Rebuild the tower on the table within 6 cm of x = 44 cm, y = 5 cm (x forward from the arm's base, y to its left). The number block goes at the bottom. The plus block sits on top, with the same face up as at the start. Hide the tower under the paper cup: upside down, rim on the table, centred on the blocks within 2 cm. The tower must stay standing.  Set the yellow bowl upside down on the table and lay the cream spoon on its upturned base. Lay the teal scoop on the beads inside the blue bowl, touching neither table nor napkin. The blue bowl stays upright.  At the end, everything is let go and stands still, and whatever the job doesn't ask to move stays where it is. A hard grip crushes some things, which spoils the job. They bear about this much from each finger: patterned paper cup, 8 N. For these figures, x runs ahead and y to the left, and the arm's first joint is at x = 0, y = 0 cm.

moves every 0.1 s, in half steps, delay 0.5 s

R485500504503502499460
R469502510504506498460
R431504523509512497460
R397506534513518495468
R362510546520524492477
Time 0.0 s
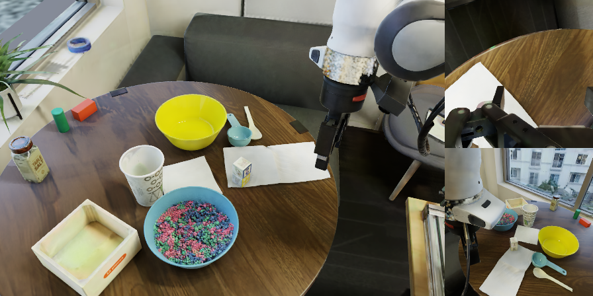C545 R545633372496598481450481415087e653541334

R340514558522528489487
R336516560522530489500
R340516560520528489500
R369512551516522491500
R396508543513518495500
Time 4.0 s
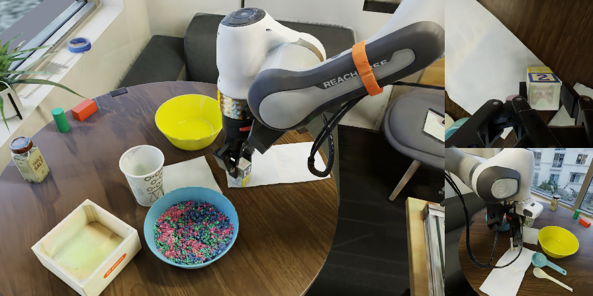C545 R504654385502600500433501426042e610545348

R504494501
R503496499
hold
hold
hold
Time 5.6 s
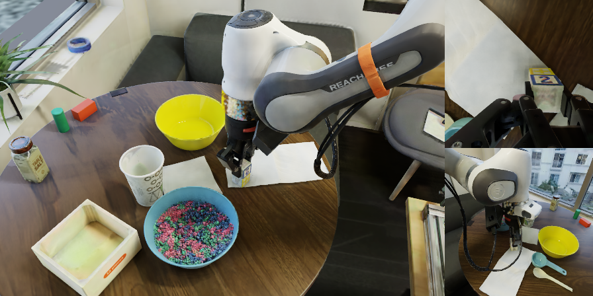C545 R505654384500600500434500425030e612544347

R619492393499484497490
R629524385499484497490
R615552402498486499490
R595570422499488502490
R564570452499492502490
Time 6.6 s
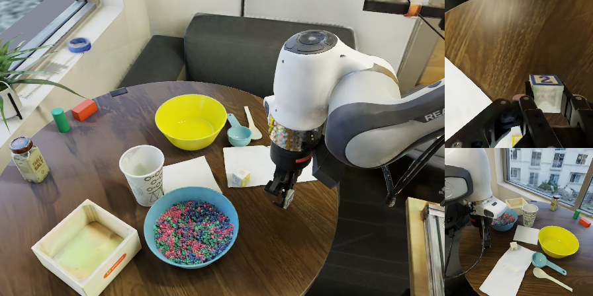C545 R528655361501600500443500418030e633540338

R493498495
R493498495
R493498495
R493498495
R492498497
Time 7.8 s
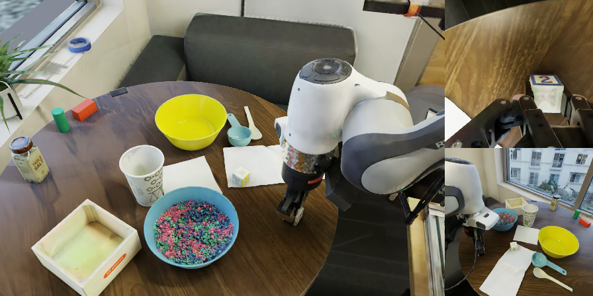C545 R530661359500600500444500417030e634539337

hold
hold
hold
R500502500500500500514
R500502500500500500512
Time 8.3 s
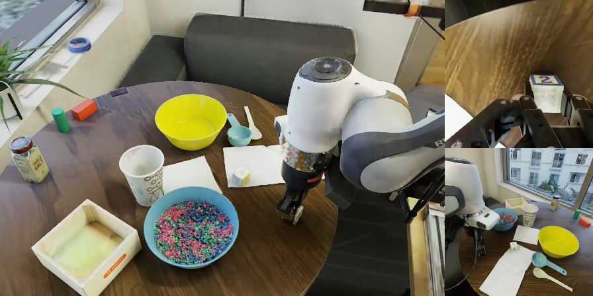C545 R530661359500600500444500417030e634539337

R500490500500500500512
R500478500500500500507
R495448507
R495420511
R480398530501506498500
R464386548501508498500
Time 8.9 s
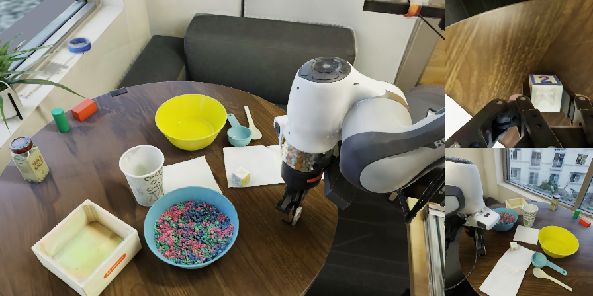C545 R530661359500600500444500417042e634539337

R439412575501512498500
R419442597499516497500
R407490608499516494500
R400526611500516493500
R416542591501512491500
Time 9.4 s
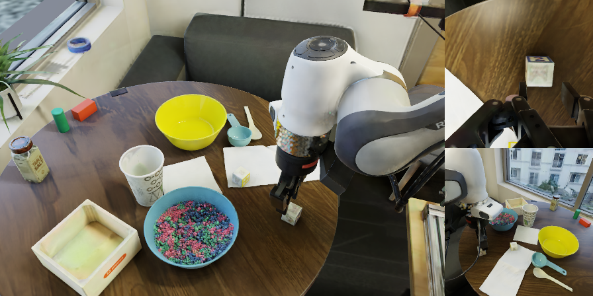C545 R525649362499600500443499418043e633540338

R434542571501510491500
R460526545502506494500
R479508527503504495500
R494496515
R503492509
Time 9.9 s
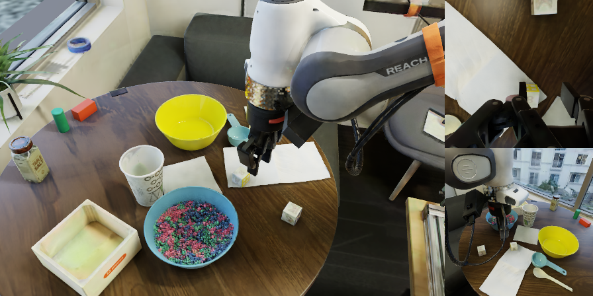C545 R510643379497600499435497424043e623541342

R509492508
R510494507503502495500
R510496507505502496500
R508496506
R506498502
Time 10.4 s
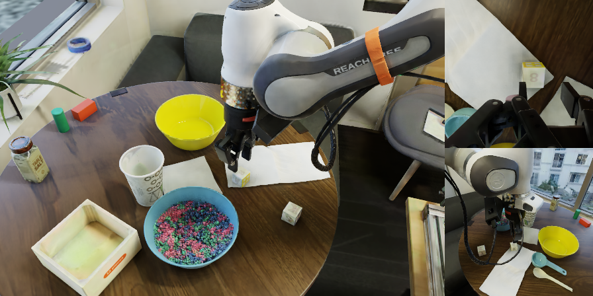C545 R504647384498600498434497425043e613544347

R504498498
R502498497
hold
hold
hold
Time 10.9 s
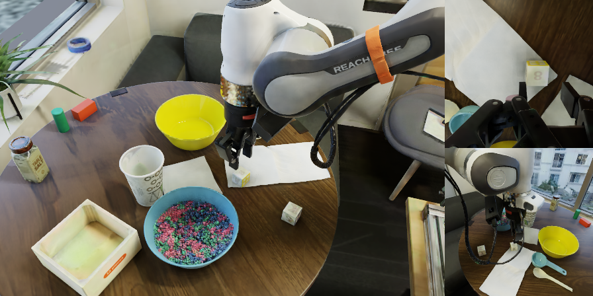C545 R505647385500600500433500425043e613544347

hold
hold
hold
hold
hold
hold
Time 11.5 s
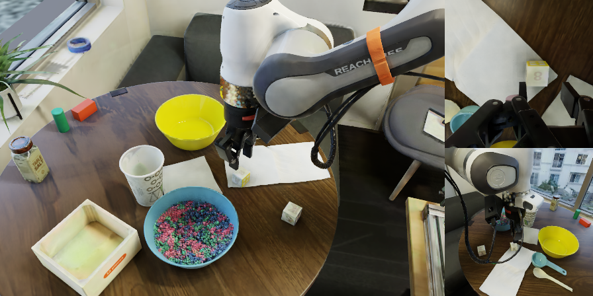C545 R504647385500600500433500426043e613544347

R503514499
R503526499
R502548501
R496566502499502502500
R491576503
R487578505
R484562506
R484546506
R482528505
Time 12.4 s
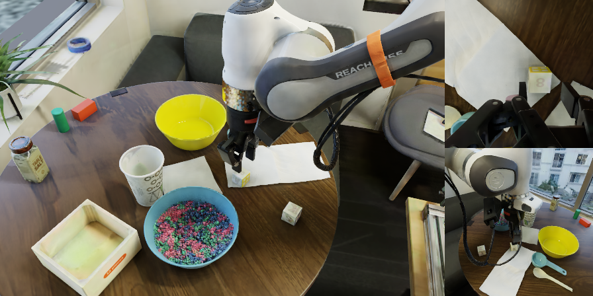C545 R507650384502600500433501426043e612544347

R482516505
R482512505
R482510505
R484510506
R484510506
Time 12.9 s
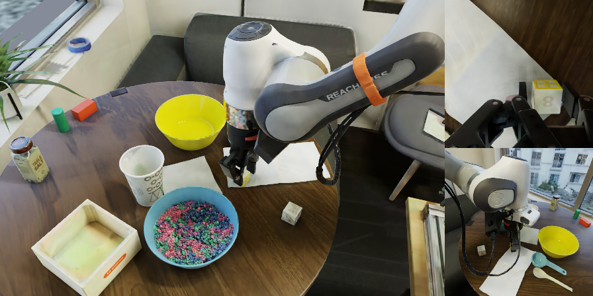C545 R507660384502600499433501426043e610545348

R488510504
R491510503
R494506501
R497502501
hold
hold
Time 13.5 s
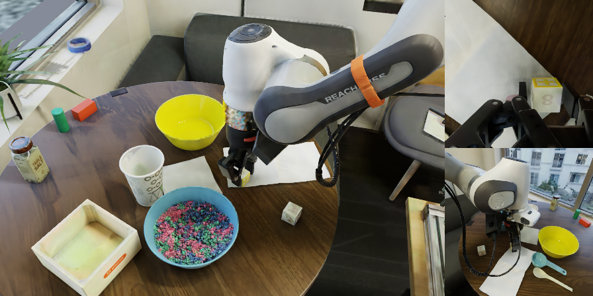C545 R506660384501600500433500426043e609546348

hold
hold
hold
hold
hold
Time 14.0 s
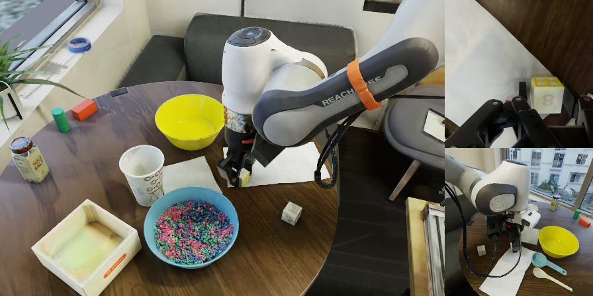C545 R505662385500600500433500426043e608546348

hold
hold
hold
hold
hold
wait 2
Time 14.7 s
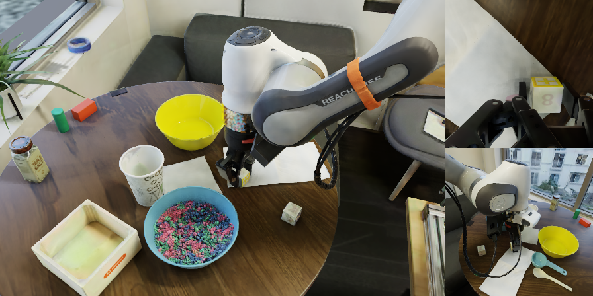C545 R505661385500600500432500426043e608546348

hold
hold
hold
R501498498500500500460
R501498498500500500460
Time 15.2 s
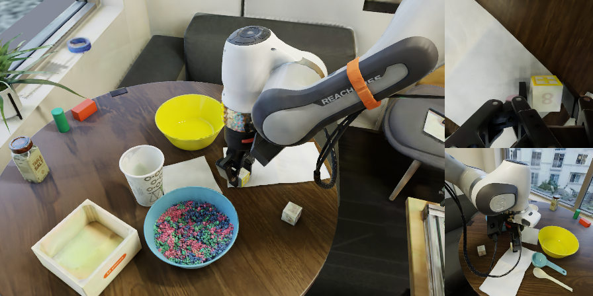C545 R505661385500600500432500426043e608546348

R501500498500500500460
R501500498500500500469
R502486497500500500471
R502474497500500500471
R516446484500496500471
R530422470
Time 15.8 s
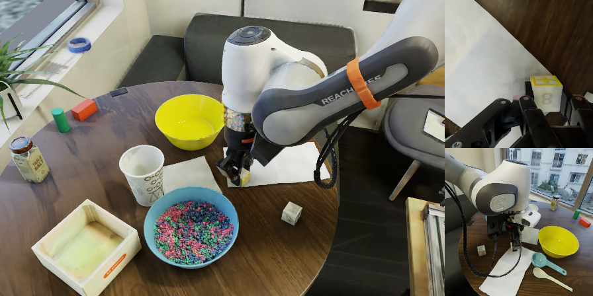C545 R505661385500600500432500426029e608546348

R559410441499490497490
R584408417501486498490
R608436395500482500490
R626464383500480500490
R623504395500480500490
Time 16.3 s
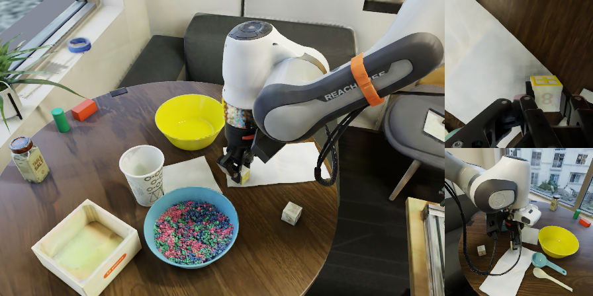C545 R505656384499600500432500426029e613544347

R613534410500484500490
R582550440502488501490
R552558463501492503490
R527548482501494506490
R510536492501496506490
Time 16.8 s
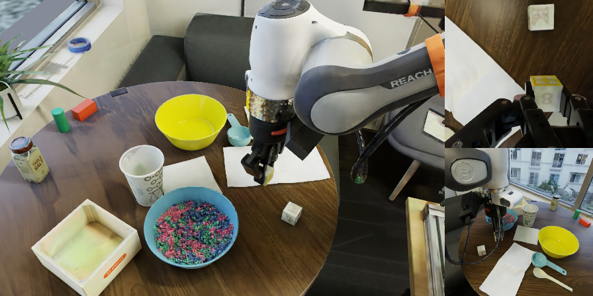C545 R520644367500600500440500420029e628540340

R501520496
R498510496
R496506495
R498504496
R498504496
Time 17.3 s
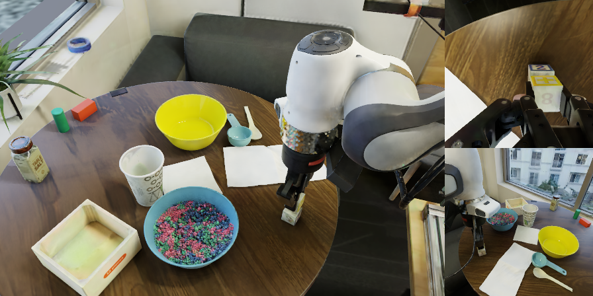C545 R531652360502600500443501418029e638539336

R498504496
R498504496
R499502497
hold
hold
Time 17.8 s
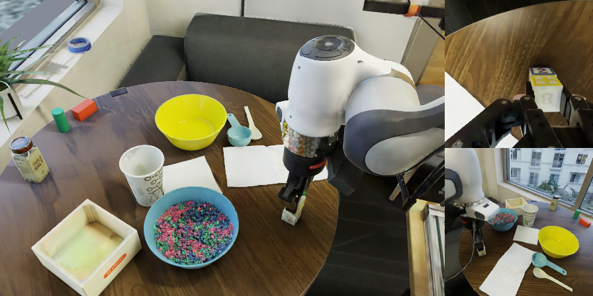C545 R530653360501600500443501418029e638539336

hold
hold
R500500500498500499522
R500500500498500499522
R500490500498500499522
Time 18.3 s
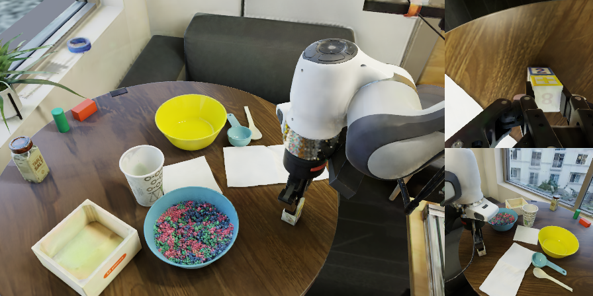C545 R530653359500600500444500417029e638539336

R499480502501500498515
R489452505502498501506
R478428507
R450408512504494505500
R424398519506490509500
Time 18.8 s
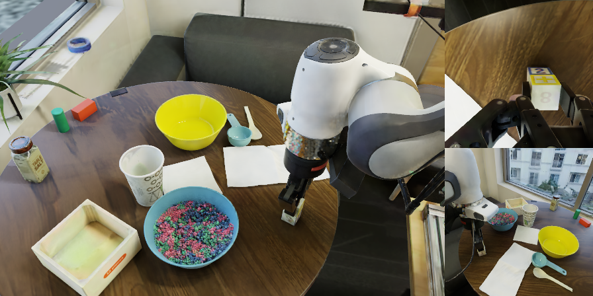C545 R530653359499600500444500417045e639539336

R390414526509484516500
R365432534512480518500
R341458541514478519500
R321480550517476521500
R309494553517476524500
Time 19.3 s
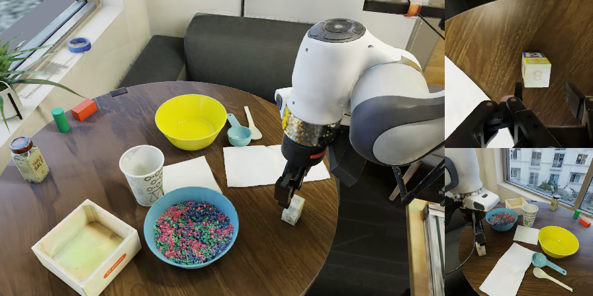C545 R524642360493600501446497416051e639539335

R303500554517474524500
R301498553517474524500
R301496553517474524500
R311496553517476524500
R322498551517478521500
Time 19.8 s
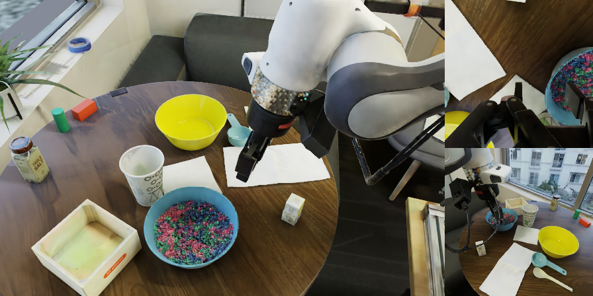C545 R499629365475597506458495409051e630540338

R359504544513484516500
R386506539512488511500
R424510530508492506500
R453510523508496503500
R470510519506498499500
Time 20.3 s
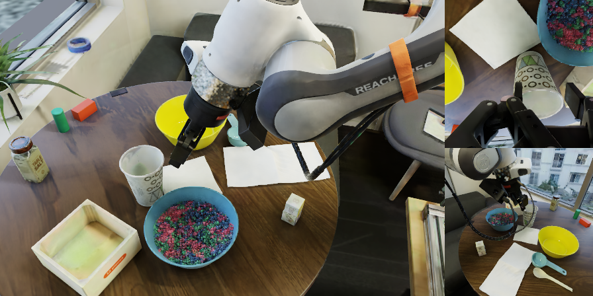C545 R468626371456589508474496404051e612544343

R479510517
R484512516
R484514516
R488516514
R492512512
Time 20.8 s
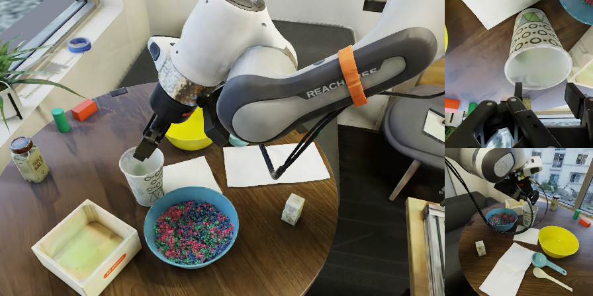C545 R456626374450586509479498402051e602548346

R495506507
hold
R504498498
R507496497
R507498497
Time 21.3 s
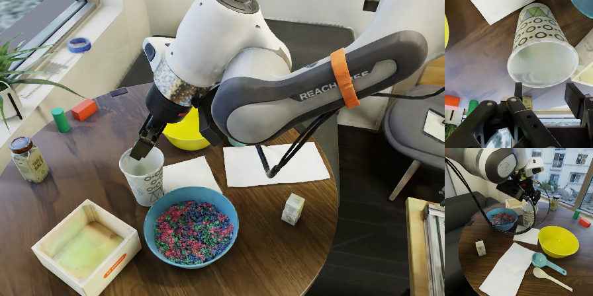C545 R454627376451586510479500402051e600549347

R507498497
R505498496
R505498496
R505498496
R505498496
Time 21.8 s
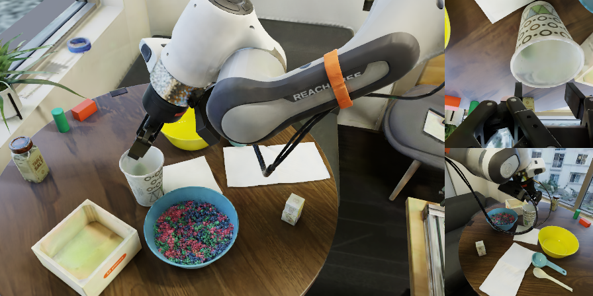C545 R453627377451587510479500402051e599550347

R505498496
R503506495
R500516493
R500538490
R497556491500498500500
R493566493
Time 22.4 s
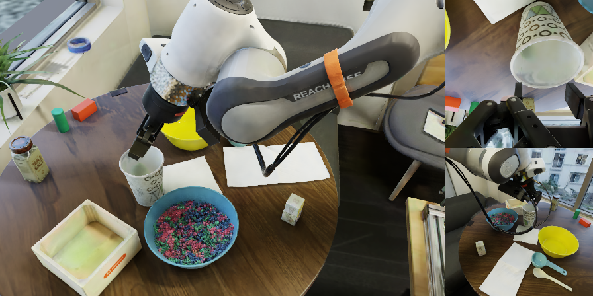C545 R453627377452587510479500402051e599550347

R488570497
R486560500501498506500
R486550500501498506500
R487534501501500506500
R489524502501500506500
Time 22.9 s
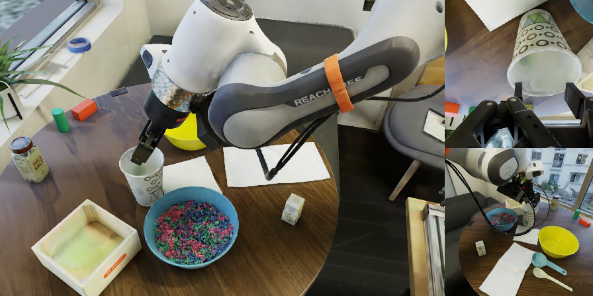C545 R455632375454588510479500402051e598551347

R492522502
R492520502
R492520502
R492518502
R492518502
